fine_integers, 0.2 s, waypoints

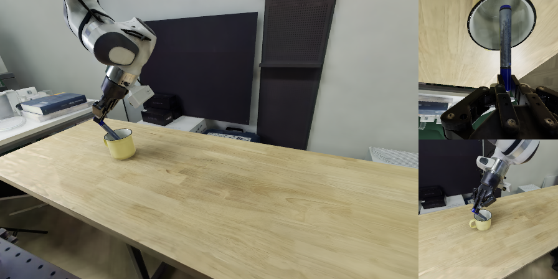R 547 256 153, -18 62 -76, -96 -26 2, 17. Camera 78 -342 392, 81 34 -47, 35 -93 -6
54674,25603,15259,-20745,15941,7820,1687

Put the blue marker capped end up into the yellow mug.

55485,25267,11969,-20997,15972,7458,34
